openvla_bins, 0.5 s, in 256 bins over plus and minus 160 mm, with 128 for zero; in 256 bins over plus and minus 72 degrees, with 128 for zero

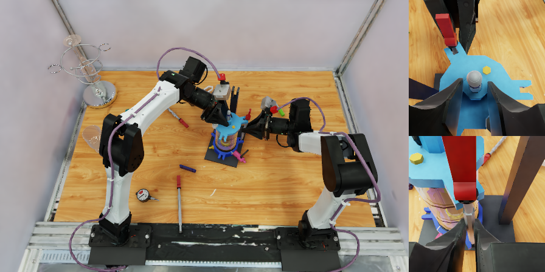R 149 -29 987, -95 -14 28, 26 -83 50, 10. L 78 -56 916, 89 42 18, -29 82 -49, 26. Camera 962, -2 -50 -86

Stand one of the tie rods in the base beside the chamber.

124 129 127 129 133 125 0 128 128 128 128 128 128 0
